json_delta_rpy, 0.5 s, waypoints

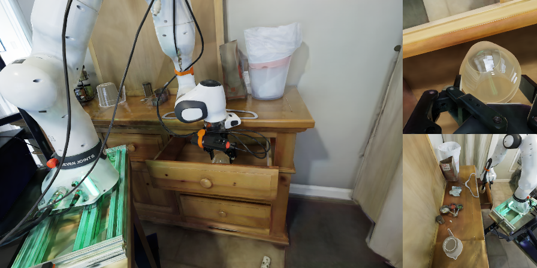R 457 51 -147, 8 8 -99, -67 75 0, 83. Camera 208 -583 347, 24 85 -46, 94 -32 -11

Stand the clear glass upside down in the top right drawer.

{"arm": {"position": {"x": 7.7, "y": -0.6, "z": -12.1}, "rotation": {"roll": 0.0, "pitch": -0.6, "yaw": 0.2}, "grip": 0.48}}
